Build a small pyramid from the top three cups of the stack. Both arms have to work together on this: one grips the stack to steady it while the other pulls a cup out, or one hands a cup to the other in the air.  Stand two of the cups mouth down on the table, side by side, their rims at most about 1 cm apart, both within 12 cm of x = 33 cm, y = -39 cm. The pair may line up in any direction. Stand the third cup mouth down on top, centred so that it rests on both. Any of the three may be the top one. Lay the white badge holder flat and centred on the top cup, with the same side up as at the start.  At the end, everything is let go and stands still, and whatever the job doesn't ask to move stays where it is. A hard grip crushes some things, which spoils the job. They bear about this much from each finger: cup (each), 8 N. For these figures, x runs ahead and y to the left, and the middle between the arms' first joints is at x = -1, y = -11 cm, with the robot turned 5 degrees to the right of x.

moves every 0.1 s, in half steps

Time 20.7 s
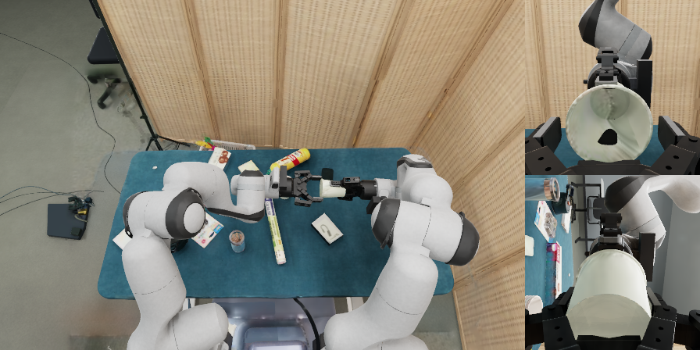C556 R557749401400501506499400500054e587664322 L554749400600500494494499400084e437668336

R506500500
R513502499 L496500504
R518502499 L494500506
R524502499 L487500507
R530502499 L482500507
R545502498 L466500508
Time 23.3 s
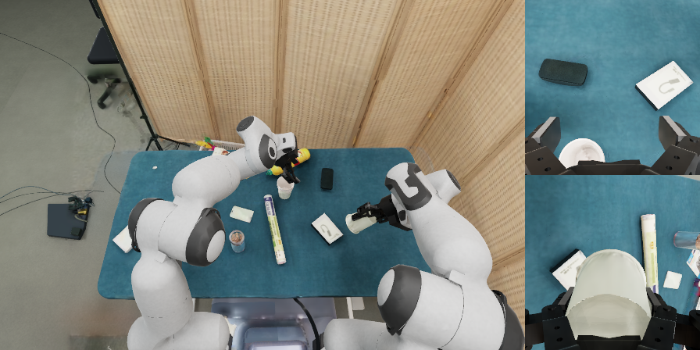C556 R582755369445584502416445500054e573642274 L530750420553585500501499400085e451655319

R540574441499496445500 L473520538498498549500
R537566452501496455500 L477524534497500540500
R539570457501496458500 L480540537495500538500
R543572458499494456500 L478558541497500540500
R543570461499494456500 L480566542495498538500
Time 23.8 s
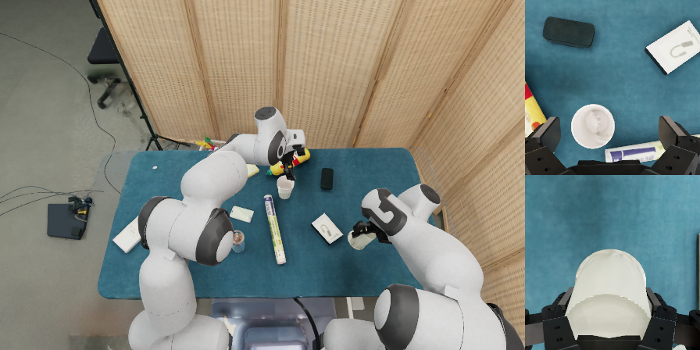C556 R586770360469595501405469500054e571641268 L526752423529596501502500400085e456657321

R541574462499496459500 L483580542495498538500
R543576464500496460500 L483590542497498537500
R543570469500496463500 L484590541497500534500
R540574475499496467500 L485594537497500531500
R536576485497494475500 L485592534498500527500
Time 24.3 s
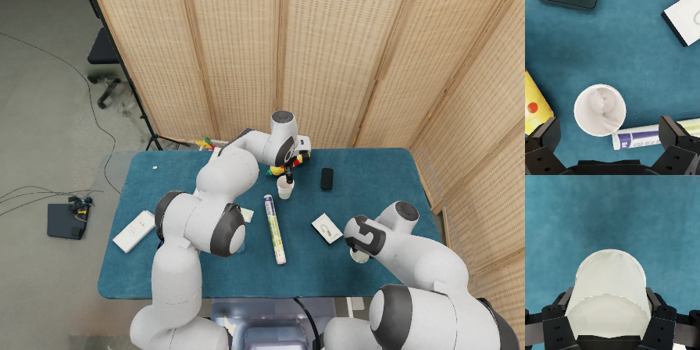C556 R589783352490599502400490499054e569641270 L524765427511599500503500400085e461663328

R534574492496494479500 L485586531498498524500
R531560500496494484500 L487568527498498518500
R528552506496496487500 L490558524500498514500
R525546512497496491500 L490550524500500511500
R524542513499496493500 L490546521500500511500
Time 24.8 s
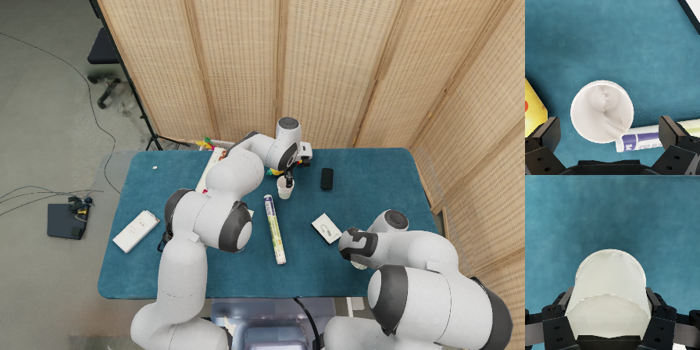C556 R591792350497600501400497499054e571642279 L523775428504600499504499400085e465668332

R522538512499494493500 L491544523501500510500
R521536510499494493500 L493544521501500510500
R520528512499494493500 L494538520503500509500
R518526513499496496500 L495538521501500507500
R518526513499496496500 L495538521501500507500
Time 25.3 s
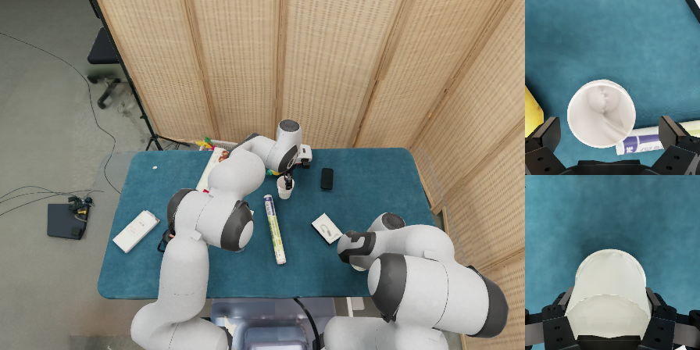C556 R591796349498600501400498499054e572643284 L523778428503600499503498400085e465670333

R517528514499496496500 L494540523501500507500
R517526514 L494536523503500506500
R517522514499496496500 L494532523503500506500
R515518516499496496500 L494528520504500507500
R517514517500494497500 L494524520504500507500
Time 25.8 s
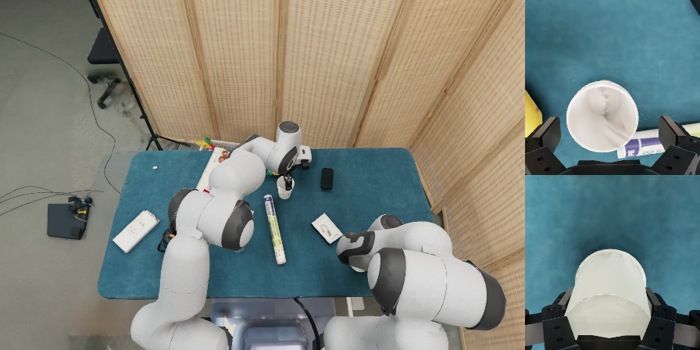C556 R591798349498600500400498500054e572643287 L522781429503600499504499400085e466671334

R517512517500494497500 L494522520501500507500
R517512517500494497500 L494522517501500507500
R515510516499494499500 L496522516
R513510513 L497516511
R508506511 L500508506
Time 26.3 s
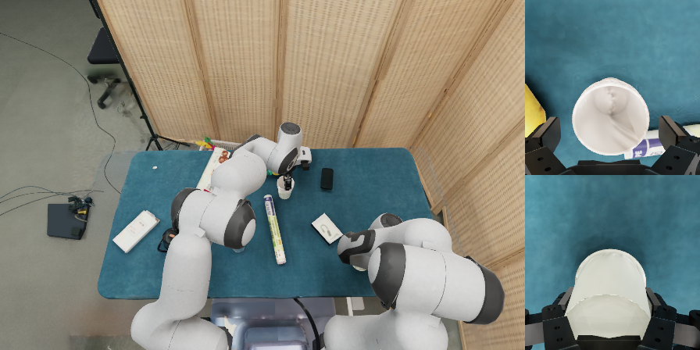C556 R593799351499600500400499498054e573644289 L522784431500600500504500400085e467673336

R506502506
R501500501 L499494499
L497492497
R499496496 L497494494
R499496496 L497496494
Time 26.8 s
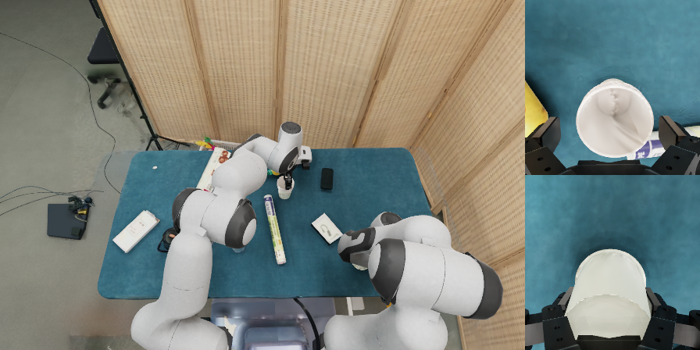C556 R593800351499600500400499497054e574645291 L522784432500600500504500400085e467674336

R499496496 L497498494
R499496496 L497498494
R499496496 L499498496
R499496496 L499498496
R499496496 L499498496
R499502499 L497502494
R499506499 L496508493
R499510499 L496510493
R497516500 L494516491
R499522501 L496520493
R499524501 L496520493
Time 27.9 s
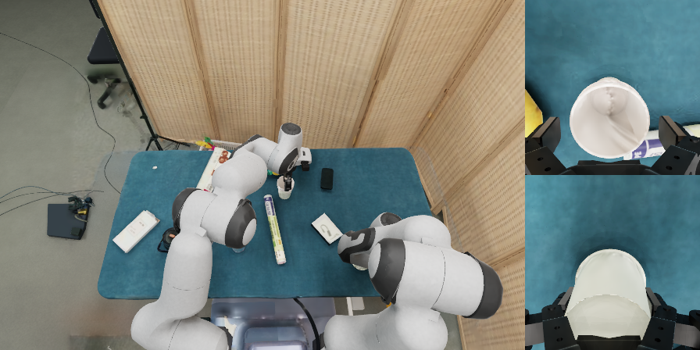C556 R594800351500600500400500496054e574645291 L521785430499600498504498400085e467674336

R499522501 L497516497
R499518501 L500512500
R497514503 L501510504
R499512504 L501508504
R499512504 L501508504
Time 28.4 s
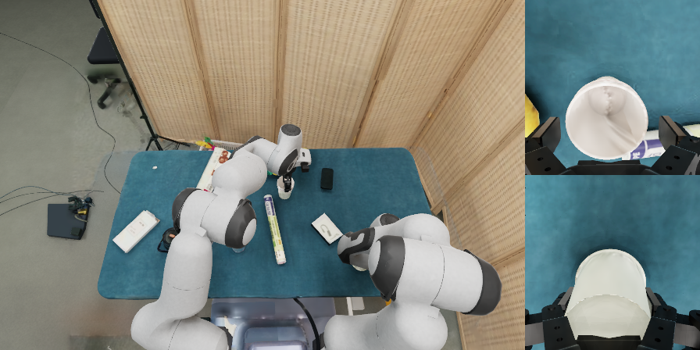C556 R593802351500600500400500496054e574645293 L521786430499600498504498400085e467674337

R499512504 L501508501
R499510504 L501506501
R499506504
R500502506
R500498506
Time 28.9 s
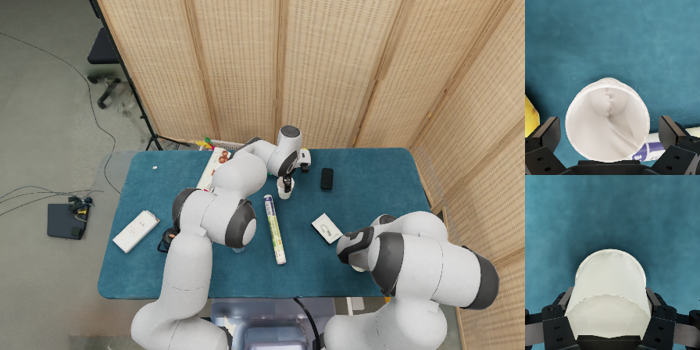C556 R593803351499600500400499497054e575646295 L521787430500600499504499400085e467674337

R500496506
hold
hold
hold
hold
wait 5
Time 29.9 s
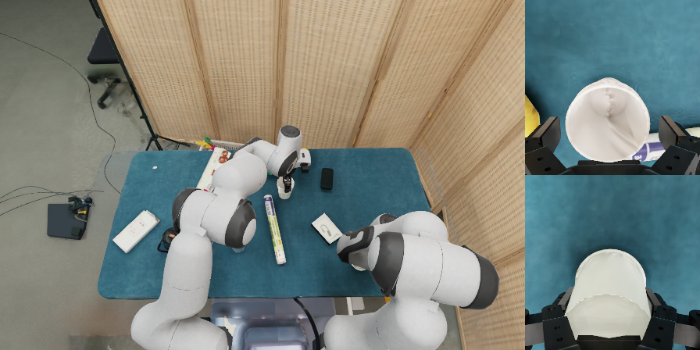C556 R593803352499600500400499497054e575646295 L521787430500600499504499400085e467674337

hold
hold
R499498499500500500516 L500500500500500500486
R500498500501500499516 L500500500500500500486
R500498500501500499514 L500500500500500500487
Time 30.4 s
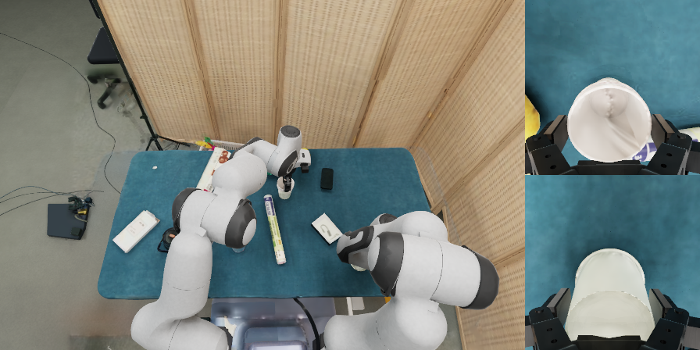C556 R593803352499600500400499497069e575646295 L521787430500600499504499400071e467674337

hold
R501490499
R503484500
R503462500 L500498500
R503442497
R503416497 L500484500
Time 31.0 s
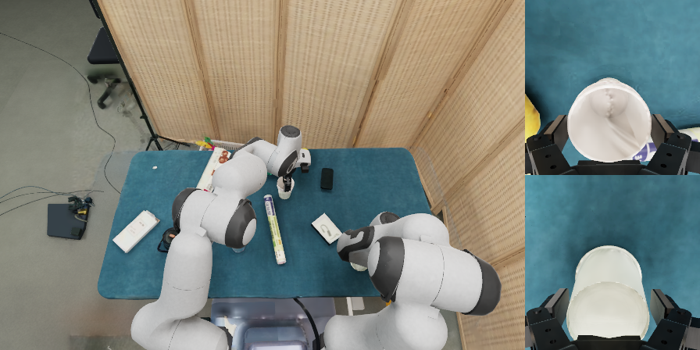C556 R593800352499600500400499496070e574645290 L521787430500600500504500400071e467674336

R503398497 L500472500
R504406496 L500468500
R504394499501502501500 L497442497
R504384501500504506500 L496418493
R501372516500504514500 L496388490
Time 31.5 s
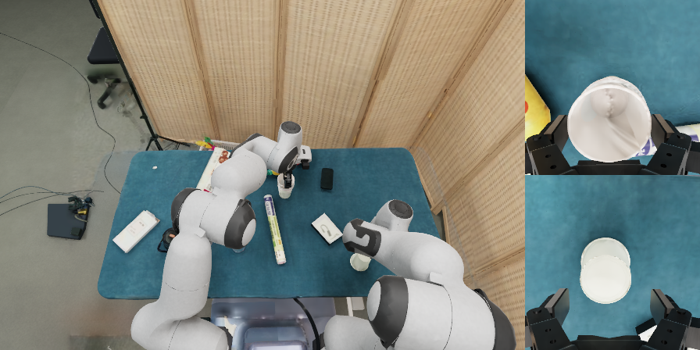C556 R592781353496600499400496497070e569642271 L522781432500600501504501400071e466672335

R497362531501504524500 L497366486
R491366548504502535500 L503362480497500494500
R489374561504502544500 L509366475497502489500
R491400568502502551515 L517392466495502477500
R493422573501502552515 L522414459492504469500
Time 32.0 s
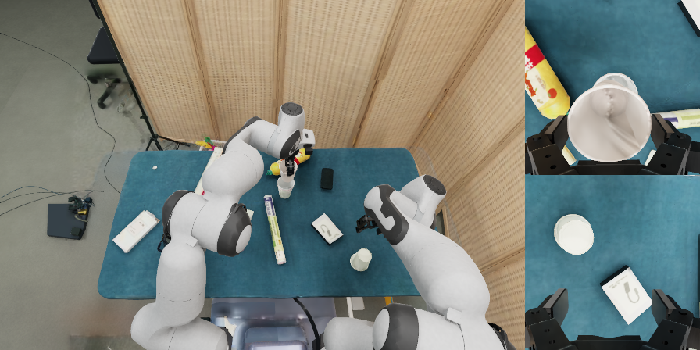C556 R588756362470595502405470498077e569642262 L524757432504600503505503400071e464665329

R498454578498502552513 L523444452492506457500
R502480582495502552500 L525468445492508452500
R503506586494502551500 L526484441495506446500
R505520588494500551500 L526492438496506445500
R506526586494500551500 L529494435498506443500
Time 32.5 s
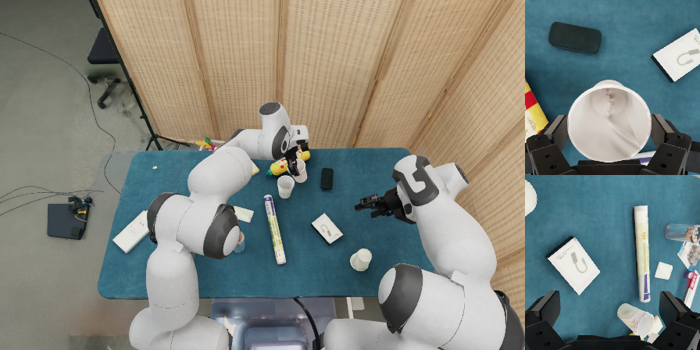C556 R583747376437578504422437498085e575643278 L531752427535594499503498400071e457660325

R506526586494500551500 L529492435501506443500
R509524586494500551500 L528490437502504445500
R512522584497502551500 L526488438502504445500
R515520578497502551500 L525488439502504448500
R518520570495502552500 L525488442502504448500
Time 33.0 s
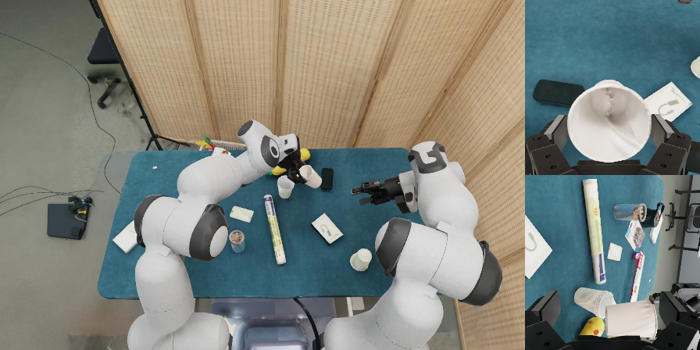C556 R579747391414551505449414498085e581650302 L539752418567574497499496400071e452657323

R519520557495502552500 L526488444503502446500
R521520547497502554500 L529488447503502446500
R519520531498502552500 L529488447503502446500
R520520520498502552500 L530488448502504445500
R521518510497500545500 L535490452502504442500
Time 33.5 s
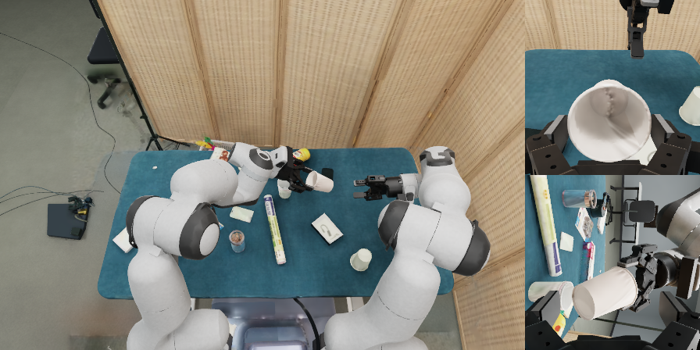C556 R579747398402518506482402499085e589661318 L545751410588548496497497400071e447657323

R520518506497500540500 L534492458501504441500
R520516503495500527500 L524496473502502456500
R518514502497500520500 L523494478502500459500
R517512500497500514500 L523490483500500460500
R514510500497502511500 L523486480502500462500
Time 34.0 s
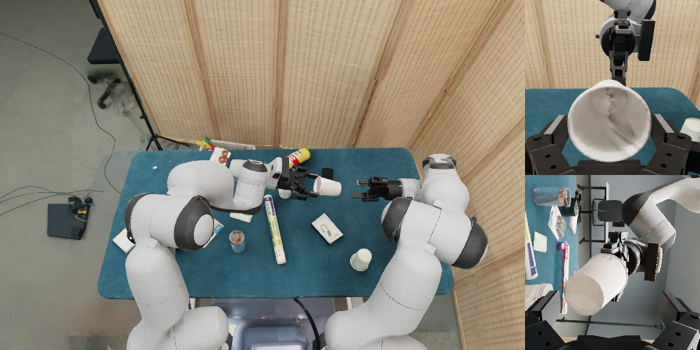C556 R579748399400503505497400498085e594668323 L550751404597524494494498400071e443661329

R516512499496502507500 L517488486503498469500
R516514499496502504500 L514488489503498472500
R516514496496500504500 L513486487503498472500
R516514496 L513486487502498470500
R514514497 L510486490502496473500
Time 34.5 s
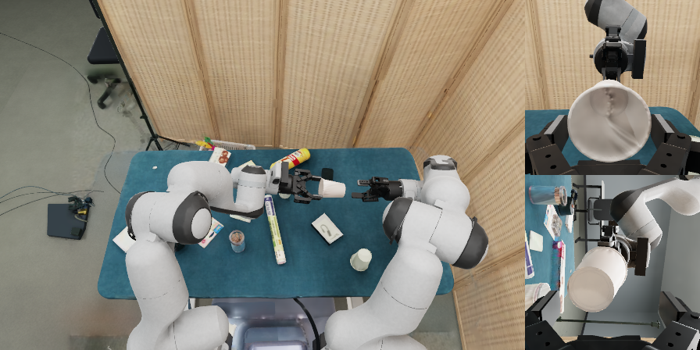C556 R580748399400500506500400499085e595669324 L553751401599511492492498400071e441664332

R511512497 L509488492502496476500
R506508497 L509488492502496476500
L506486494503496480500
R497498500 L503486497503494483500
R496496499 L501486501503494486500
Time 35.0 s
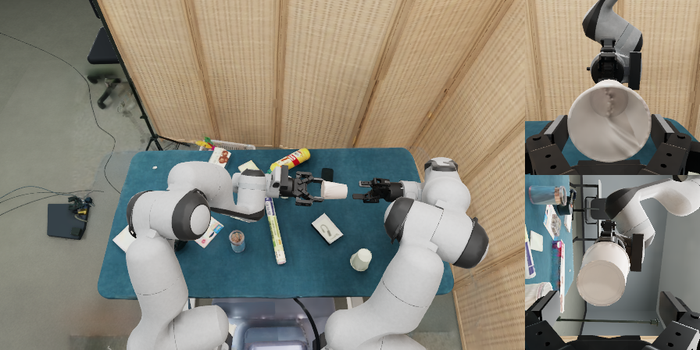C556 R581749399400499506501400499085e597671325 L554751400600505492492498400071e440667335

R497496497 L500484503503494489500
R499498496 L499484501503494489500
R499498496 L499484501503494489500
R499500496 L499488499503496492500
R499500496 L499496499
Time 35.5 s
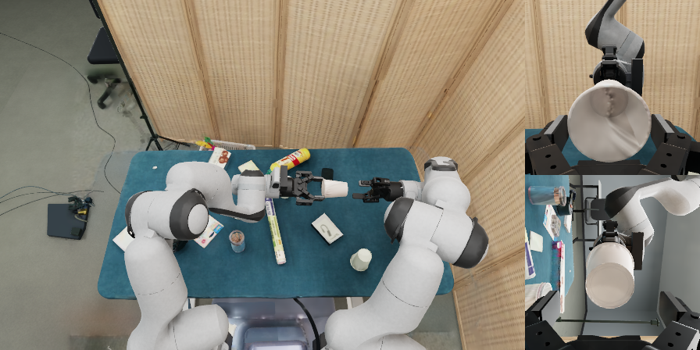C556 R581749399400499506501400500085e597671325 L554749400600500494494500400071e439667335

R499500496
R499498496
R499498496
hold
hold
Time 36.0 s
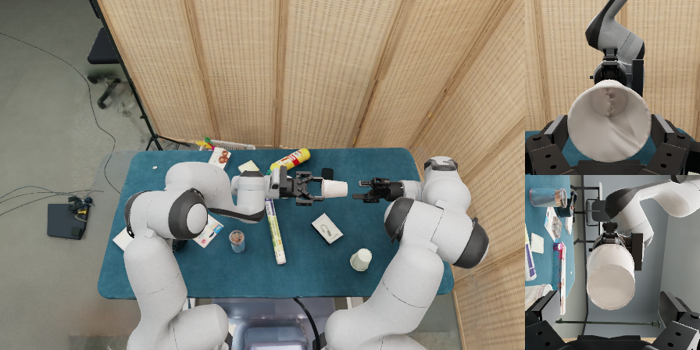C556 R581749399400500505500400500085e596671324 L554749400600499494494500400071e439667336

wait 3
R493502498
R489502500
R473502501
R460500502
R438500505
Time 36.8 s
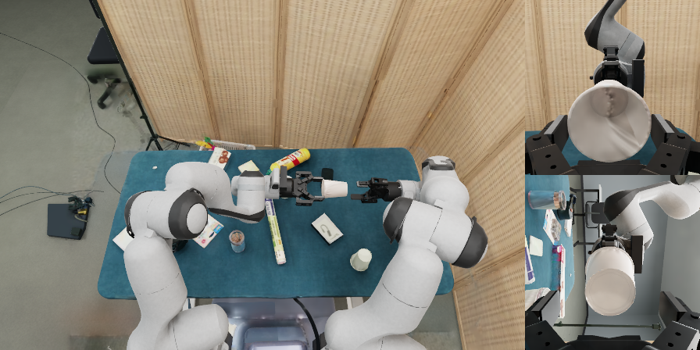C556 R578749398400499504501400501085e595670324 L554749400600499494494500400071e439667336

R425498509
R419498512503506500469
R423496513503508500469
R445494515503510503472
R457494514503510503486
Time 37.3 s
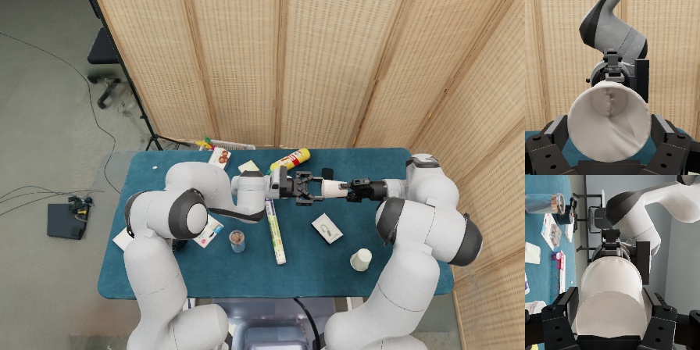C556 R565749398400501501499400502054e590666323 L554749400600499494494500400071e439667336

R467494515503510503500
R474496517503510503500
R477498517503510503500
R477498517503510503500
R476498518503510503500
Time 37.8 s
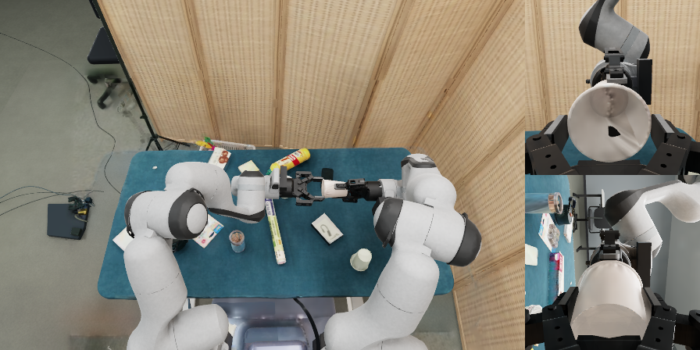C556 R562749398400501502499400502054e588665322 L554749400600499494494500400071e439667336

R479498518503510503500
R479496518503510503500
R477496517503510503500
R479496518503510503500
R480496517504510504500
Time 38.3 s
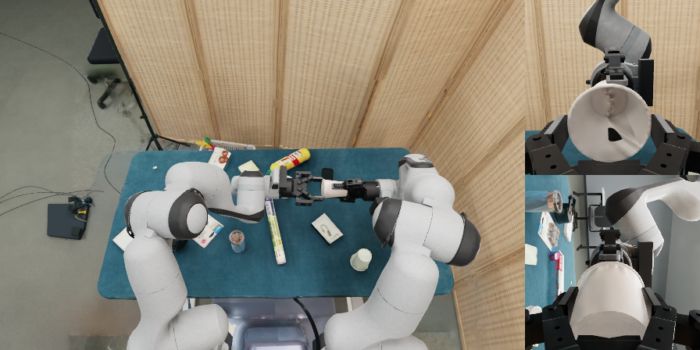C556 R560749398400501503499400502054e588664322 L554749400600499494495500400071e439667336

R477496517504508504500
R479496515504508504500
R479496515504508504500
R481496515504508504500
R481496515504508504500
R481496515504506504500
R481496515504506504500
R481496512504506501500 L503500494
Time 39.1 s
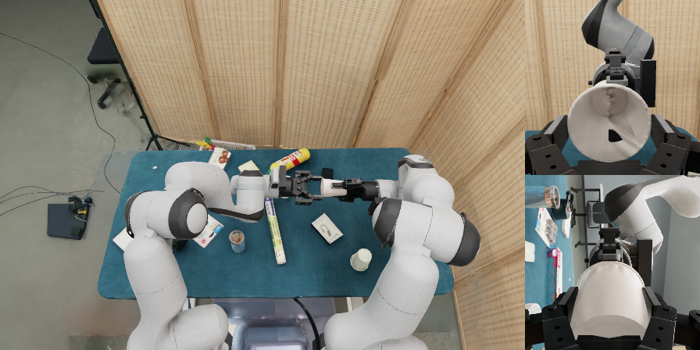C556 R559749399400500505500400502054e587664322 L553749401600500495495501400071e439667336

R484496510 L504500493
R487496507 L506500489
R489496506 L507498487
R490496504 L507500487
R490496504 L507500487
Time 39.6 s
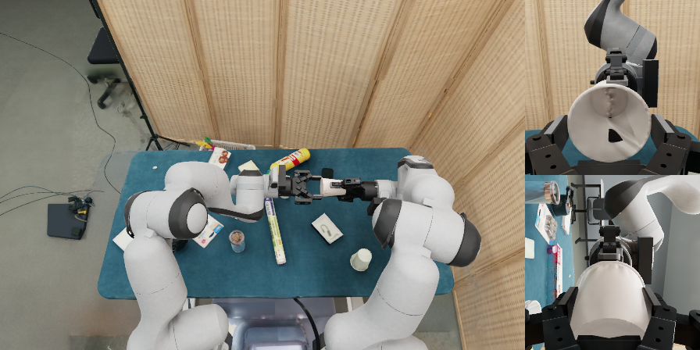C556 R558749400400501506499400501054e587664321 L553749402600500495495501400071e439667336

R490496504 L507500487
R490496504 L507500487
R490496504 L507500487
R490496504 L507500487
R490496504 L507500487
R490496504 L507500487
R490496504 L507500487
R494498503 L506500492497502500514
R497498500 L501500496497502500514
L501500496497502500513
R506502500 L494500503
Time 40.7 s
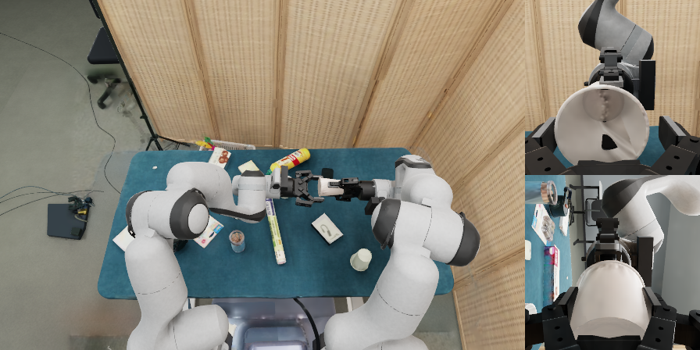C556 R556749400400500505500400501054e587664322 L555749400600500494494500400085e439667336

R516502499 L487500510
R520504500 L484500510
R525504500 L480502511
R531504500 L474502511
R547502499 L457500511
R562502498 L443500511
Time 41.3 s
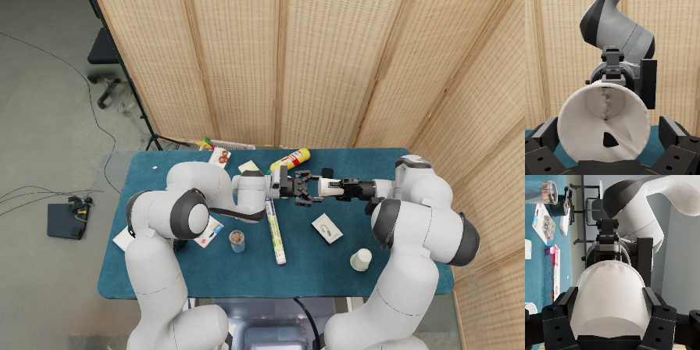C556 R557749400400500506500400501054e587663321 L554750401600500495495500400085e439667336

R571502495 L435498511499500501500
R572502494500498497500 L431496506500502503500
R562502487502496490500 L439496503500502511500
R553506479500492483500 L449496502500502520500
R547508471499490470500 L455496505500502531500
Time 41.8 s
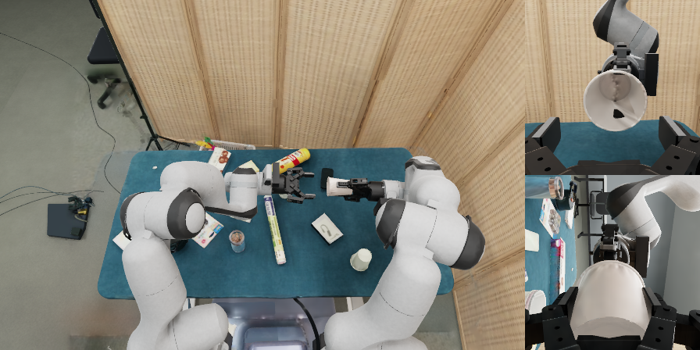C556 R565749399400504509496400500054e588663320 L547750404600503495495499400085e437666334

R546508467498490460500 L457498511501500541500
R546506461498492449500 L457500516502498551500
R544502457496492445500 L457502522502498557500
R542502451495494441500 L457502525502498559500
R540500447492496441500 L457502531502496559500
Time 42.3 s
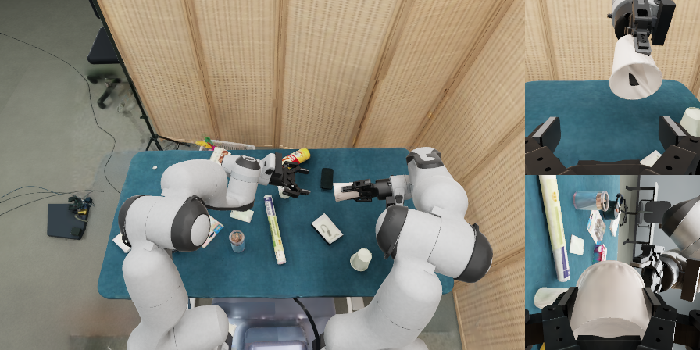C556 R571750395406533506467406498054e584655311 L542750408594534495495498400085e442659326

R542502445492498441500 L456502535502496559500
R543504444492498441500 L454504536502496559500
R545504445492498441500 L454506536501496558500
R546504447492498441500 L454508539502494557500
R547508448494500442500 L454508539502494557500
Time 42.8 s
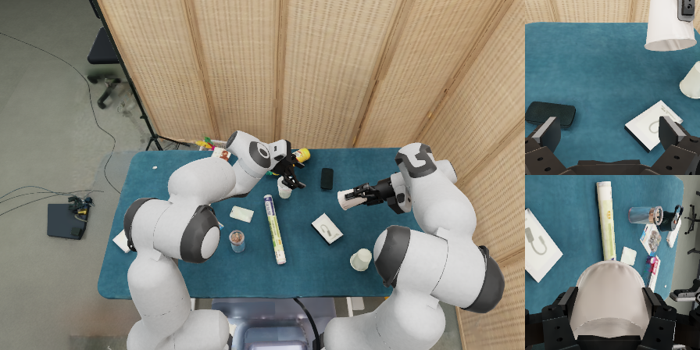C556 R576751388424565504435424498054e577646295 L537750415575566496497497400085e448655320

R549514450495500441500 L454508539502494557500
R550530451495500441500 L453508540501494555500
R549544453495500441500 L453506540501494555500
R546564455495500443500 L453516540501496552500
R544578457494500445500 L454524536499496551500
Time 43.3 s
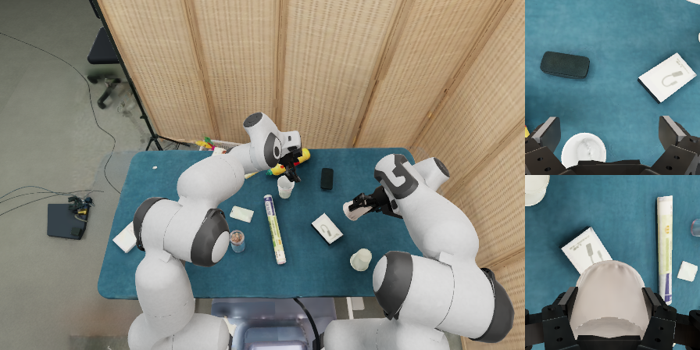C556 R583758380452588503412452497054e574643283 L531750421546589500501500400085e454655320

R539566465495500458500 L461528529498498538500
R537568469495500460500 L464546532497498537500
R541572474496500459500 L463564536495498538500
R541568476496500459500 L464568538494496537500
R537574478496500462500 L468582539495496535500
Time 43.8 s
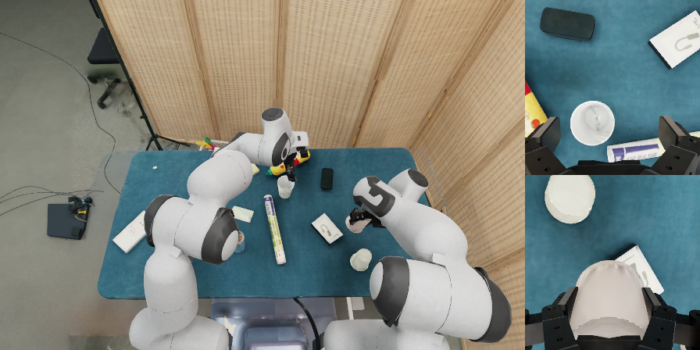C556 R587772375475597502403475497054e572643282 L527756424524597501502501400085e458658323

R536580479496500462500 L468594539495496535500
R536576485496502467500 L468590536495498532500
R533582491496502470500 L470594532495498530500
R530582496496502476500 L470590529495498524500
R530578502496500479500 L470584526497496520500
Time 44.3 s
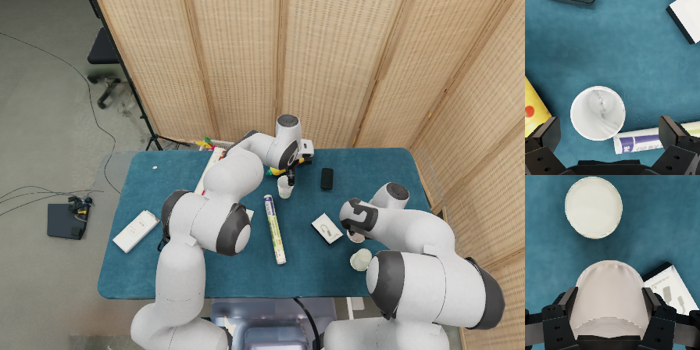C556 R590785370492600502400492497054e572643287 L525770427508600501502501400085e464665329

R525562506496500484500 L471564522497496517500
R523554509496500487500 L473554521498498513500
R520546512496502490500 L476546521498498510500
R520542512497502491500 L476544518500498508500
R518538510496502493500 L476542518500498508500
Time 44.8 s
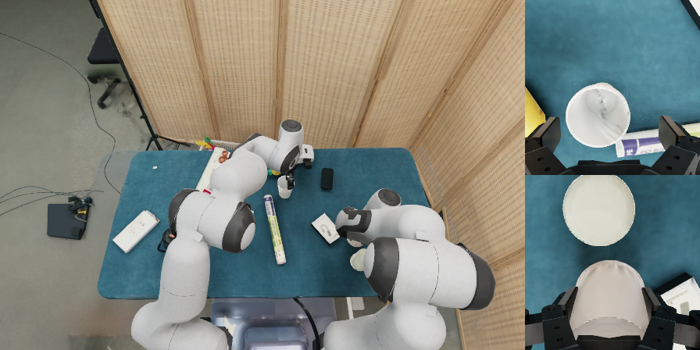C556 R591793369497600501400497497054e572645294 L524778428503600500503500400085e466669333

R518536510496502493500 L477542520498498507500
R517528512497502494500 L480534520500498506500
R517528514497500494500 L480534520
R515528513 L480534520
R515530513 L479536518
